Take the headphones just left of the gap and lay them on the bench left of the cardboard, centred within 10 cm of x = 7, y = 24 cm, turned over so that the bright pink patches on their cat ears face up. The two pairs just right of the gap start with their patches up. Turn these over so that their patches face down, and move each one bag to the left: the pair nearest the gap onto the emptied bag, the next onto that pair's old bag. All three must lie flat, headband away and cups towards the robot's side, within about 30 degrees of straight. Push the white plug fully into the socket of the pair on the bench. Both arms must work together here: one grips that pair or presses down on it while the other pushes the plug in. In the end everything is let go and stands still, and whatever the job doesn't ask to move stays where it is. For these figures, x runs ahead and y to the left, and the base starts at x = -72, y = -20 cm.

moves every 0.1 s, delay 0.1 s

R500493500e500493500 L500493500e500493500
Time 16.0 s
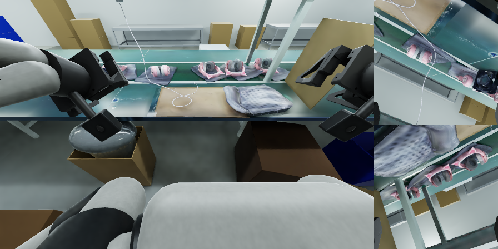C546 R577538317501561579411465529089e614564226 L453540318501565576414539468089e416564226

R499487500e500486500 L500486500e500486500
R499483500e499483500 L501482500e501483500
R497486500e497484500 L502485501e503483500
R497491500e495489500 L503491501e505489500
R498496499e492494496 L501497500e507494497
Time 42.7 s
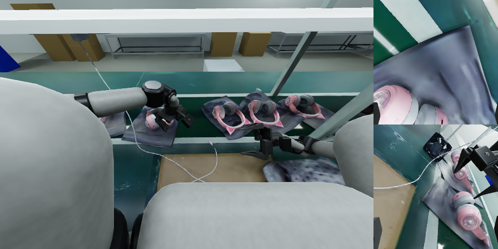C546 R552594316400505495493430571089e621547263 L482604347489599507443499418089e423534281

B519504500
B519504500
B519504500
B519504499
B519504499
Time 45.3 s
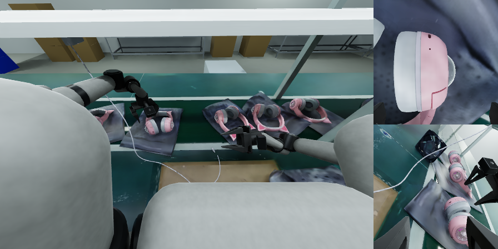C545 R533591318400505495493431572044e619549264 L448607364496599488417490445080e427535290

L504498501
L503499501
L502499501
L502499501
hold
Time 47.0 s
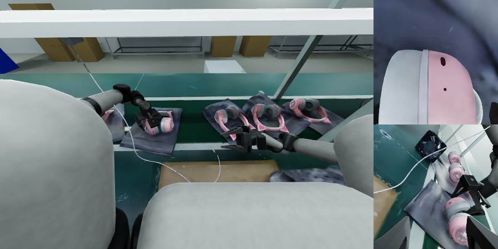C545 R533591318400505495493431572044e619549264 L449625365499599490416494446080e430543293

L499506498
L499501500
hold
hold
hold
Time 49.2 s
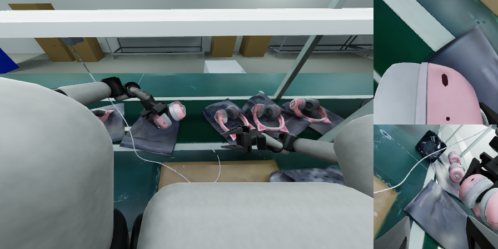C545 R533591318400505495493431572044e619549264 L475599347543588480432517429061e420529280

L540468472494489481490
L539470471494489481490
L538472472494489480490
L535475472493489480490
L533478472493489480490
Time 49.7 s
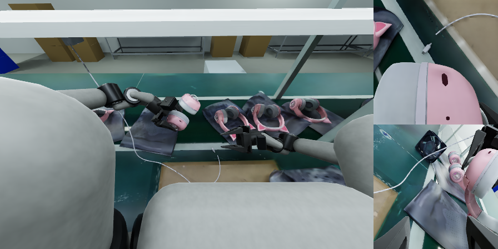C545 R533591318400505495493431572044e619549264 L498583331577561483457530415061e416522269

L530482472493489480490
L528485472492489480490
L526485472493490480490
L525485473493490480490
L522487476493491481490
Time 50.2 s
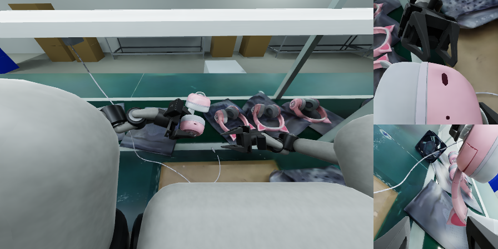C545 R533591318400505495493431572044e619549264 L511576319594533493482530406061e414521263

L520489479494492483490
L515492485496494488490
L511493487497496491490
L506495493499498495490
L503496496
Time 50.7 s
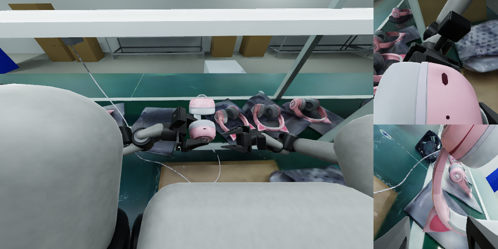C545 R533591318400505495493431572044e619549264 L518572311599512502499524403061e413525261

L501497499
L501497499
L501497499
L501497499
L501497499
L501497499
L500498499
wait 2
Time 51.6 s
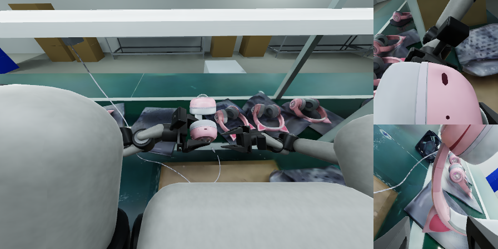C545 R533591318400505495493431572044e618550265 L518572311599510502500524403061e413525261

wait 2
R490501500
R480502500501500501500
R471501498
R468502498
R469500498
R470499498
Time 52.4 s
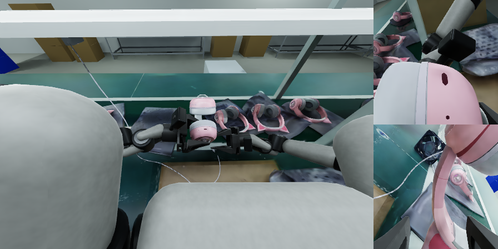C545 R521593318400504495493430571044e617555266 L518572311599510502500524403061e413525261

R474499498
R476499498
R487499499500499500460
R496498500500499501460
R500499501500500500470
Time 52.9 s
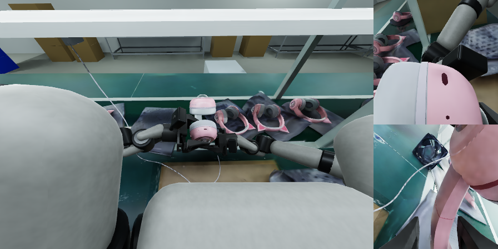C545 R511593317400503495494430571022e614560268 L518572311599510502500524403061e413525261

R500499500501500500487
R501499500501500500487
R501500500500500500487
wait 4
L501499500500500500520
L500499500500500500520
L500500500500500500516
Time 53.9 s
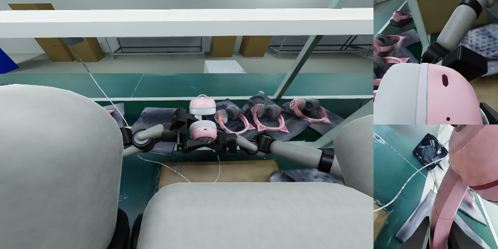C545 R511593317400503495494430572013e614560268 L519571310599510502499524403070e413525261

hold
hold
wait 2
L490499501
L480498500
L465498499
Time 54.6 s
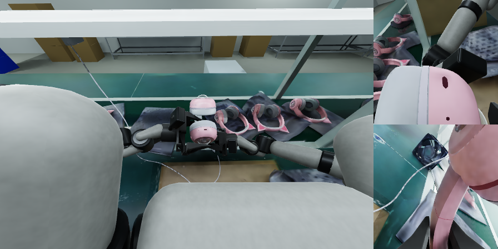C545 R511593317400503495494430572013e614560268 L517571310600509502500525403078e413524260

L456497498
L448500497501502506500
L445502494502504510500
R498500499502498497490 L449505492505508516500
R496501497503496495490 L453507490507510521500
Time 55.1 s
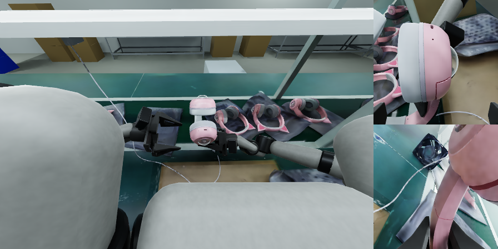C545 R511593316400504494493430571013e614560268 L494571308598518498494525403078e413514249

R493503495506493491490 L456507489508512522500
R490502493508490489490 L455509487508512523500
R486501491510487487490 L455509488508512523500
R485500490511486485490 L455508487508512522500
R484500490511486485490 L454509488507512522500
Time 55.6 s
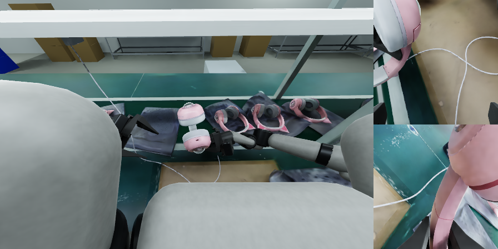C545 R508597313405525480468427560013e613558272 L472576302583553484464530412078e416505241

R484500490512485485490 L452510487507512523500
R484502490512485485490 L449509486507512523500
R483501489512485485490 L446508484507511523500
R484501490511486485490 L443509483507511523500
R484500490511486485490 L441509482508512522500
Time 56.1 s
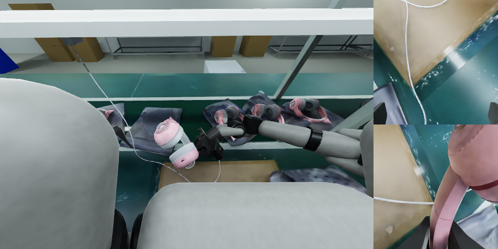C545 R501600307424555464435433534013e608555280 L447582295552582478436521426078e419500235

R484500490512485485490 L439508483508511521500
R483500489512485485490 L437508482508510521500
R480501490511485485490 L436508480508510522500
R478502490511485485490 L437508479507510521500
R470505491512485485490 L444506484507510519500
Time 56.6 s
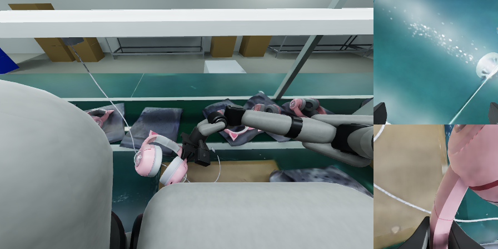C545 R495603301455580460413452503013e598553291 L415589285513598484418501443078e421498228

R463509493512486485490 L450505486507509517500
R450511492511486486490 L463503491506506512500
R441512491510486486490 L472501494505504509500
R436513491510486487490e412488524 L486499499503502505500
R434512491510487488490e407480514 L495499500
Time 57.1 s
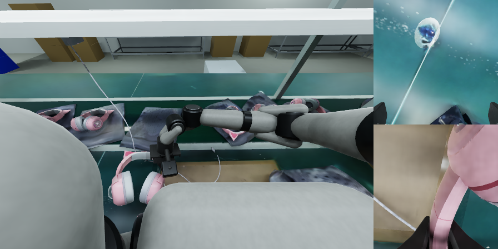C545 R475612297489594469405481474013e569555304 L395592278489599491412486454078e424498221

R437511493509488490490 L498498503
R439510492508489490490 L499499503
R455515492506491493490e431486485 L499499503
R468517492503494496490e448486484 L499498502
R481514499501497499490 L499499501
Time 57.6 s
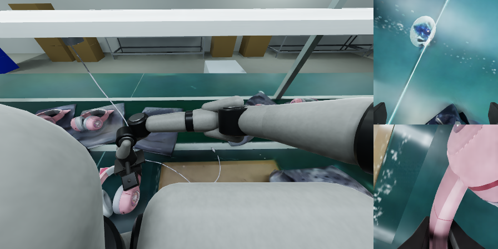C545 R450623296514598484411505455013e530550303 L394592278488599492412485454078e424498221

R489514502
R493516499
R494515499
R495507498
R495500497
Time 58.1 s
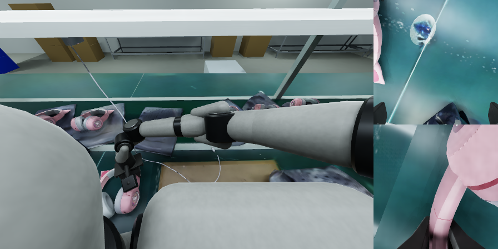C545 R447630298514598483411505455013e522550300 L394592278488599492413485454078e424498221

R496499498
R497498499
R497498498
R497499498
R498499500
